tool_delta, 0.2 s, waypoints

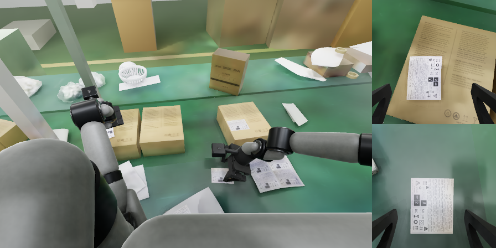R 137 596 349, -43 90 3, 6 -1 100, 77. L -305 469 475, -28 73 63, 92 0 40, 90. Base. Camera 640, -1 71 70, 100 1 0

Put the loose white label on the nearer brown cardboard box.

R494499515501500500502 L500500500500500500501 B500500500
